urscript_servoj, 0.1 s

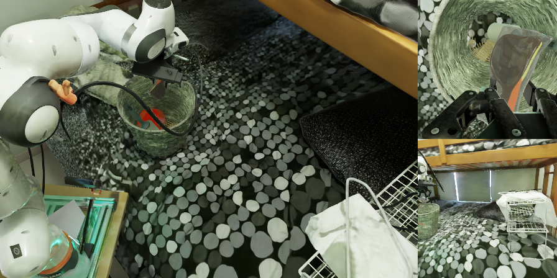R joints 30 4 37 -115 8 124 -24, 555 -216 352, 16 12 -98, 7 99 13, 38. Camera -289 -461 1134, 62 6 -78, 9 -100 0
servoj([0.5192, 0.0752, 0.6379, -2.0040, 0.1330, 2.1725, -0.4185])
rq_move(145)

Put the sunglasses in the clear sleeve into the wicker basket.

servoj([0.5292, 0.1475, 0.6358, -2.0612, 0.0871, 2.2868, -0.4102])
rq_move(254)
